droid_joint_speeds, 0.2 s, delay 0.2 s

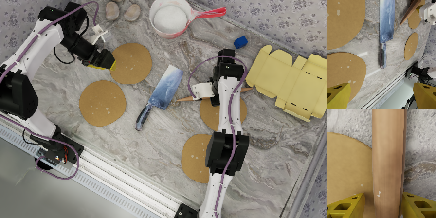R joints 21 141 124 -73 0 -107, 443 -133 22, -2 -1 -100, 79 61 -2, 39. L joints 8 101 82 -80 46 12, 311 237 162, 2 -72 -70, 3 -70 72, 70. Camera 104 -94 1062, 18 10 -98, 48 -88 0

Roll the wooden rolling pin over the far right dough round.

[0.00, 0.00, 0.00, 0.01, 0.00, 0.00, 0.78, 0.00, 0.00, 0.00, 0.00, 0.00, 0.00, 0.24]
